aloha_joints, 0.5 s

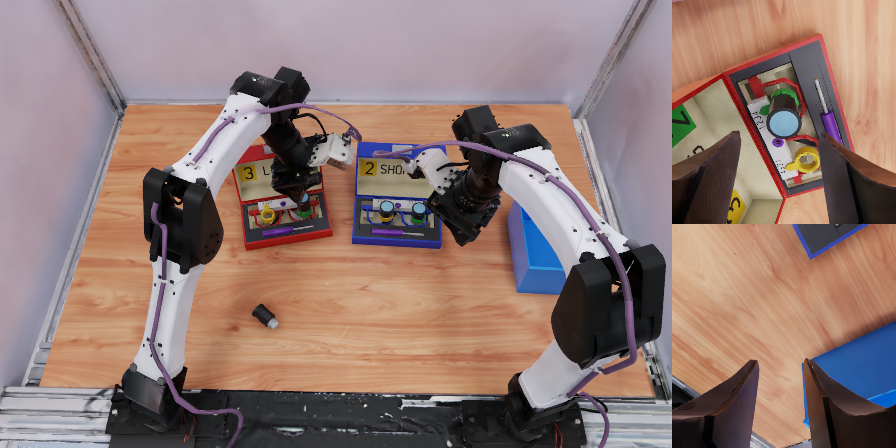R joints 17 93 83 -68 -9 -37, 295 -211 155, 15 20 -97, 83 -56 1, 35. L joints -23 134 131 -81 25 75, 418 88 117, -7 -43 -90, -99 16 0, 56. Camera -184 -10 942, 53 3 -85, 3 -100 -2
[-0.407, 2.341, 2.292, -1.418, 0.430, 1.312, 0.62, 0.298, 1.630, 1.446, -1.187, -0.166, -0.649, 0.38]

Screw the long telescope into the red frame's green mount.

[-0.465, 2.305, 2.368, -1.513, 0.172, 0.662, 0.61, 0.298, 1.630, 1.446, -1.187, -0.166, -0.649, 0.38]
